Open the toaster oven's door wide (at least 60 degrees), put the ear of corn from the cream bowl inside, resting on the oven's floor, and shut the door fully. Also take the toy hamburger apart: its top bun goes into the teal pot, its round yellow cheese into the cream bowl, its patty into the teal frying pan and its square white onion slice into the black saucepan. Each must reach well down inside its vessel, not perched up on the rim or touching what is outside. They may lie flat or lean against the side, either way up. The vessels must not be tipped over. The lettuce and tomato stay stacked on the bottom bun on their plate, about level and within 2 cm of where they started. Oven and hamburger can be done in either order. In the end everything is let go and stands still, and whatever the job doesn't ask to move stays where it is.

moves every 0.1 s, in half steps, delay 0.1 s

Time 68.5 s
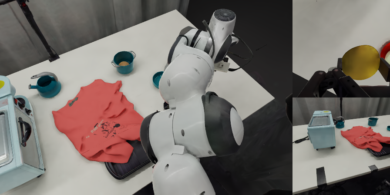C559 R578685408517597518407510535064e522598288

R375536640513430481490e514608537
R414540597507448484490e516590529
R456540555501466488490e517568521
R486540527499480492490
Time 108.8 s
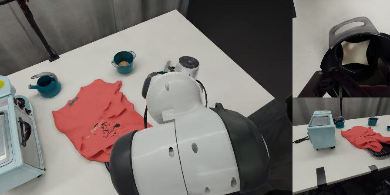C559 R537709359500600500455500589064e514572267

R501374492498500500505
R499354488498502500523
R495346484498504500519
R495390482498504500516
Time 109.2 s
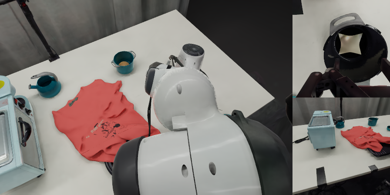C559 R537694360499600501454499589077e517566261

R497434480498504498506
R499474480
R503496480496504494500
R503502480496504494500
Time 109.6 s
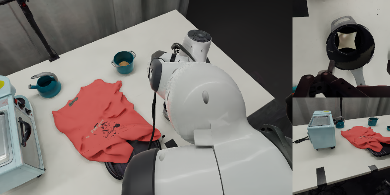C559 R536683360497600501454498589088e520561255

R503502482496504494500
R503500486
R503496490
R502496494
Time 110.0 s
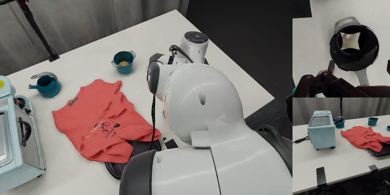C559 R537684358500600500455500589088e520561255

R500494498
R500494498
R498496498
hold
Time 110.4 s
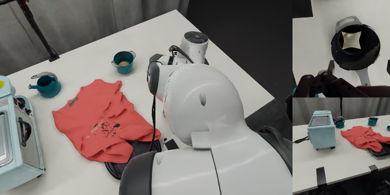C559 R537683358501600500456501590088e520561254

hold
hold
hold
hold
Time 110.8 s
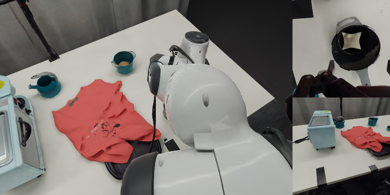C559 R537683357500600500456500590088e520560254

hold
hold
hold
hold
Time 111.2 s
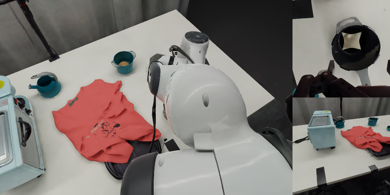C559 R537683357500600500456500590088e520560254

hold
hold
hold
hold
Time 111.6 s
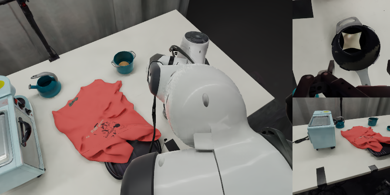C559 R537683357500600500456500590088e520560254

hold
hold
hold
hold
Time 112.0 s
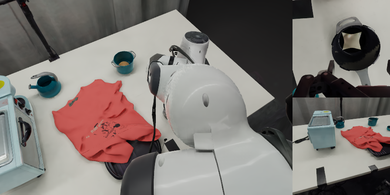C559 R537683357500600500456500590088e520560254

done
